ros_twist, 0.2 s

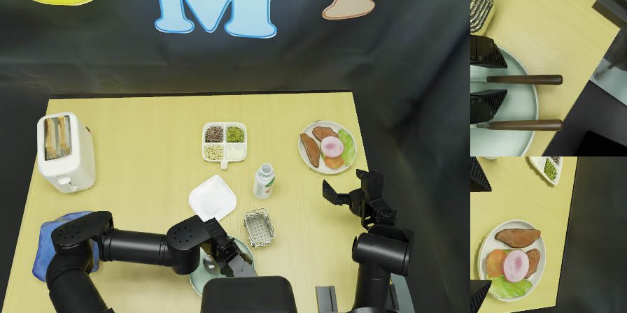R 484 -329 144, 78 24 -57, 29 -96 -1, 108. L 222 -16 45, -11 -28 -95, -57 80 -17, 31. Camera 47 22 1205, 43 -3 -90, -4 -100 1

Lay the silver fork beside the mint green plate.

right_twist: {linear: {x: 0.000, y: 0.000, z: 0.000}, angular: {x: 0.00, y: 0.00, z: 0.00}}
right_gripper: {position: 0.108}
left_twist: {linear: {x: 0.000, y: -0.009, z: -0.029}, angular: {x: 0.00, y: 0.00, z: 0.00}}
left_gripper: {position: 0.000}
